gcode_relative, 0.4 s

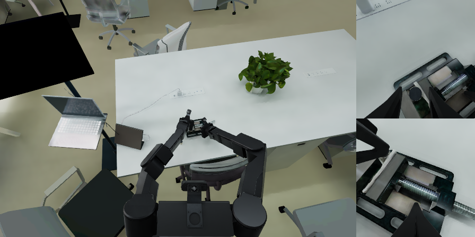R 626 -101 39, 62 46 -64, 59 -80 0, 0. L 660 -10 81, 70 -26 -67, -35 -94 0, 36. Camera -82 46 1257, 55 1 -84, 0 -100 -1

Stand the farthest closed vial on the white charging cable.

T1 G91 G1 X0.2 Y-0.4 Z-0.1 A-0.2 B0.0 C0.0 S0.0
T2 G91 G1 X0.7 Y-0.2 Z0.6 A-0.2 B-0.3 C0.1 S35.5
